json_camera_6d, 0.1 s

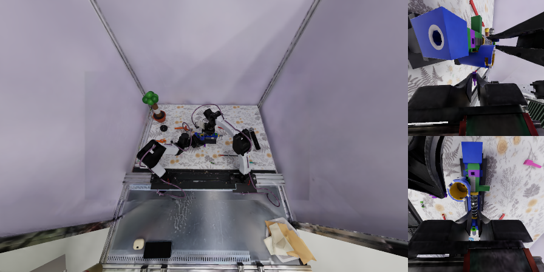R 42 -19 1008, -35 45 82, 3 -87 49, 15. L -7 59 992, 79 -21 57, 44 -46 -77, 9. Camera 972, 0 -50 -87
{"right": {"position": [0.042, -0.019, 1.008], "rotation": [-0.935, -0.199, -0.292, 0.031, -0.869, 0.494], "gripper": 0.015}, "left": {"position": [-0.007, 0.059, 0.992], "rotation": [-0.428, -0.862, 0.273, 0.437, -0.462, -0.772], "gripper": 0.009}}

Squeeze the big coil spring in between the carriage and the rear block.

{"right": {"position": [0.043, -0.015, 1.009], "rotation": [-0.936, -0.201, -0.288, 0.030, -0.864, 0.503], "gripper": 0.027}, "left": {"position": [-0.007, 0.059, 0.992], "rotation": [-0.428, -0.862, 0.272, 0.437, -0.461, -0.772], "gripper": 0.000}}
